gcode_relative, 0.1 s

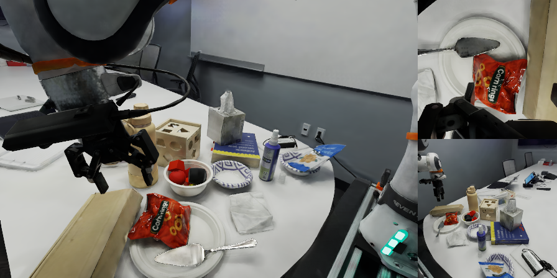R 401 438 178, -20 -19 -96, 68 68 -27, 88. Camera 75 565 446, 63 -65 -43, -70 -71 6

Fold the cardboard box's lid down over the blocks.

G91 G1 X-0.5 Y0.1 Z-0.3 A0.0 B0.0 C0.0 S88.0
